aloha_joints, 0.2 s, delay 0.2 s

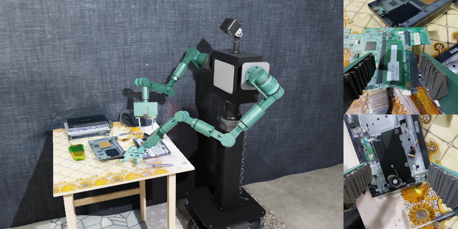R joints -48 91 86 -74 18 104 -47, 510 -109 103, 9 30 -95, 95 -30 -1, 73. L joints 46 88 -55 -72 -11 64 -18, 610 143 89, 62 -37 -69, -53 -85 -3, 58. Camera 991 1676 867, -32 -88 -34, -94 34 0
[0.802, 1.530, -0.966, -1.265, -0.201, 1.112, -0.315, 0.72, -0.844, 1.589, 1.500, -1.298, 0.309, 1.817, -0.824, 0.91]

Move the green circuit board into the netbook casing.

[0.808, 1.450, -0.938, -1.338, -0.492, 1.093, -0.026, 0.50, -0.844, 1.589, 1.500, -1.298, 0.309, 1.817, -0.824, 0.92]
